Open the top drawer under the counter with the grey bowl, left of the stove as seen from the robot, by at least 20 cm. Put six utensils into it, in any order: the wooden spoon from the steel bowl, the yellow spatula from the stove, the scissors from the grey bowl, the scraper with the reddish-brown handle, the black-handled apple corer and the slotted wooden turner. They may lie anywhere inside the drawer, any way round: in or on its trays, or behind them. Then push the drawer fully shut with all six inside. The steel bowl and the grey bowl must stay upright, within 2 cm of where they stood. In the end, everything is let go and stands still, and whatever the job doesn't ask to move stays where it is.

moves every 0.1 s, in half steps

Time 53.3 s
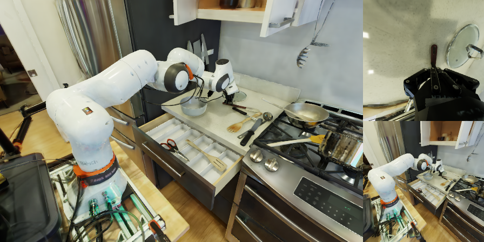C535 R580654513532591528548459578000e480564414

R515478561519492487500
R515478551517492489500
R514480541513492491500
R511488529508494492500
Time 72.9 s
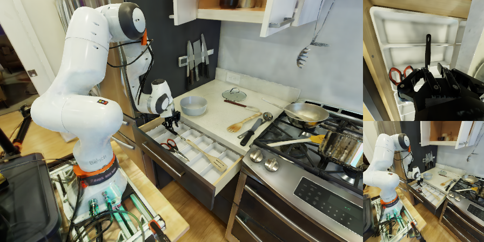C535 R485671474519597517569475568035e443517415

R536338460498500502489
R570358464498496500485
R598382469496492500494
R629420479496490498490
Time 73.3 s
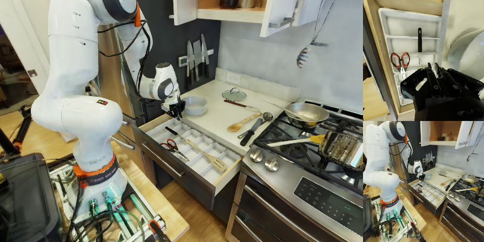C535 R495650470518597517568475568018e443503401

R649450486494490498495
R662472503494488496489
R665486517494488496495
R666494537496488496490
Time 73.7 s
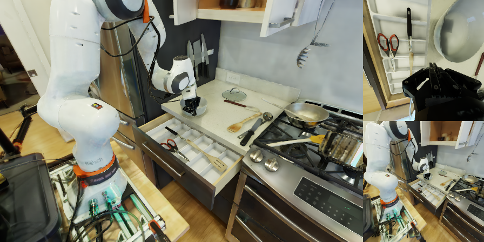C535 R517643466519597516565475572008e451502395

R667504553494488496495
R664512577498488494492
R661518597503488490500
R648526620511488487500
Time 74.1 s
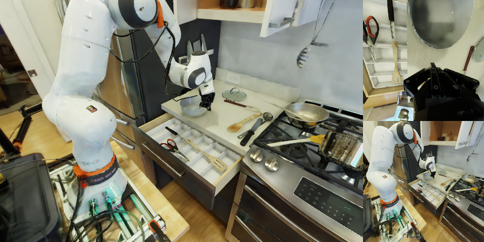C535 R537639471522596517561473575000e459507397

R639530634515490485500
R624534649517492483500
R618534660519492481500
R611536668521492481500
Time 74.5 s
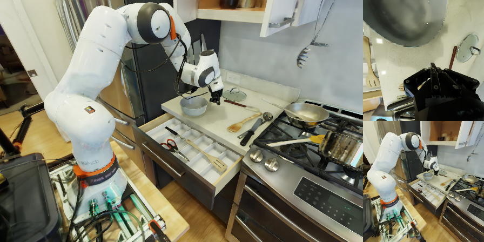C535 R554639491528592526554462575000e467520405

R609536670523492479500
R602536656521492481500
R595536639521494481500
R582536617517496485500
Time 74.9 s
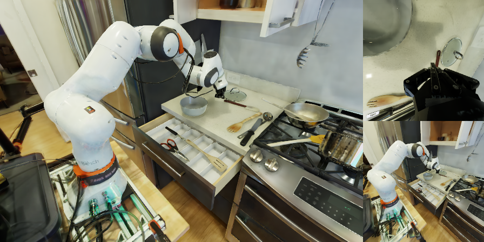C535 R565640510535587535548452573000e472535412

R571534598515496487500
R560530579513498491500
R549528565510498493500
R539528550508498494500
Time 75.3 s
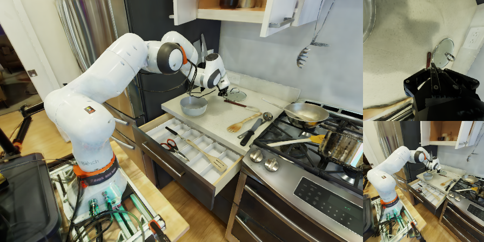C535 R571641520538584539544446572000e475546415

R532526542506498496500
R524526529
R519526521
R513526513
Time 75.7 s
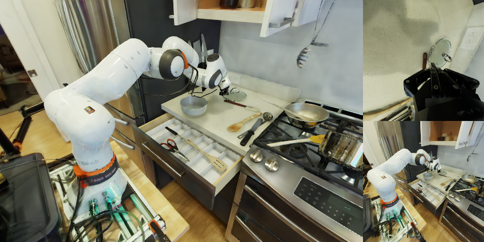C535 R574641524540582541543444571000e476552416

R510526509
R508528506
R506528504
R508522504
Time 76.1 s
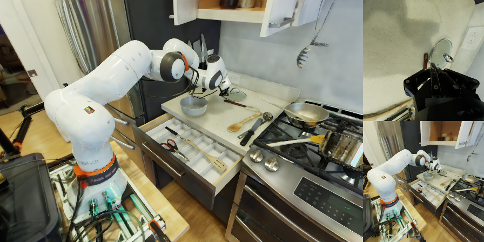C535 R574643524539582541543444571000e476554416

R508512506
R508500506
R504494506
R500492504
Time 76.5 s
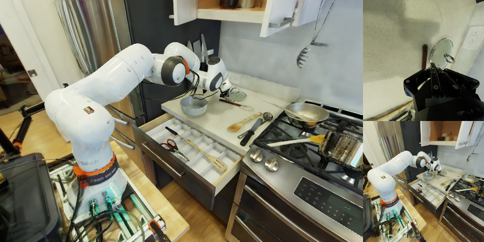C535 R575644525539582542543443570000e477558416

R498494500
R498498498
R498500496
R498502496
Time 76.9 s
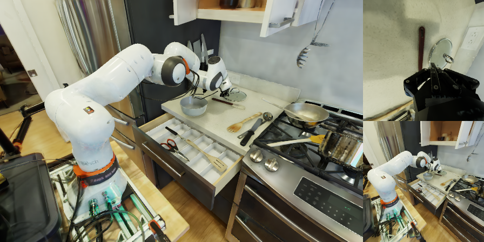C535 R575644525539582542543443570000e477558416

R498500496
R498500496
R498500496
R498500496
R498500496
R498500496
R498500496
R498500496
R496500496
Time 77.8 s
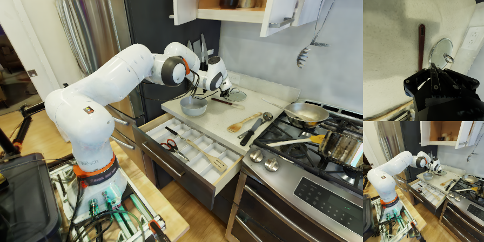C535 R575644525539582542543443571000e477558416

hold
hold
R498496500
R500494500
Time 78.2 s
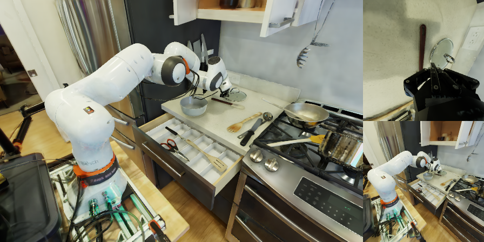C535 R575644525539582542543444571000e477557416

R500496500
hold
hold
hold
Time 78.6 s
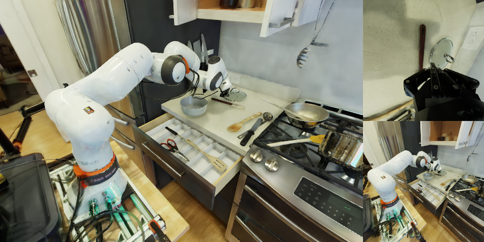C535 R575644525539582542543444571000e477557416

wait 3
R510514507498502500500
R517528511496502502500
R521540513496504502500
R527548515496504502500
R525552515
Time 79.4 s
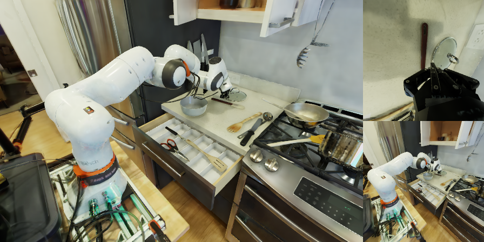C535 R576648524537584539546447571000e477562416

R521554515
R515548513
R511542511
R510528509
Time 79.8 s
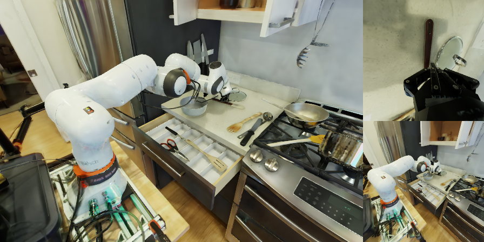C535 R577654525538584538546447571000e478570416

R510516509
R510512507
R508512504
R502510496494494500500
